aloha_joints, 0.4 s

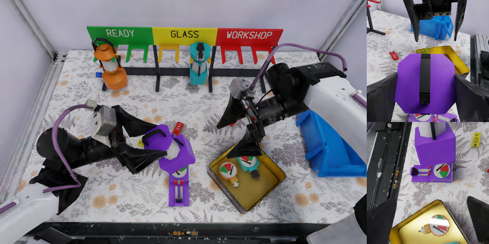R joints 12 99 83 -75 -68 -76, 260 -98 205, -21 90 -37, 96 13 -24, 95. L joints -22 66 24 51 52 -15, 239 67 237, 29 -95 10, -95 -28 14, 72. Camera 14 7 708, 50 0 -87, 1 -100 1
[-0.387, 1.147, 0.411, 0.890, 0.899, -0.265, 0.73, 0.210, 1.729, 1.447, -1.317, -1.185, -1.324, 0.96]

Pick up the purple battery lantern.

[-0.393, 1.131, 0.457, 0.950, 0.920, -0.266, 0.31, 0.260, 1.719, 1.411, -1.171, -1.310, -1.379, 0.98]
